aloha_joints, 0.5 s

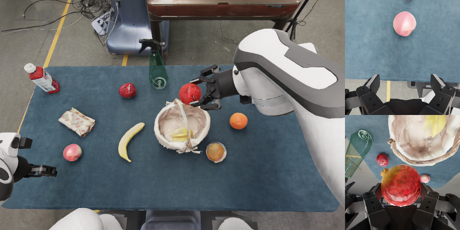R joints 11 -15 -8 -143 58 123 10, 455 -82 299, 11 75 -65, -99 2 -14, 64. L joints 45 -50 -5 -174 -5 124 -4, 198 422 203, -1 0 -100, 7 -100 0, 85. Camera 138 -35 852, 39 4 -92, 2 -100 -3
[0.783, -0.870, -0.090, -3.033, -0.081, 2.158, -0.078, 1.00, 0.192, -0.259, -0.142, -2.493, 1.016, 2.138, 0.175, 0.75]

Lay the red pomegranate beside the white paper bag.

[0.783, -0.870, -0.090, -3.033, -0.081, 2.158, -0.076, 1.00, 0.277, -0.305, 0.029, -2.526, 1.043, 2.382, 0.367, 0.28]
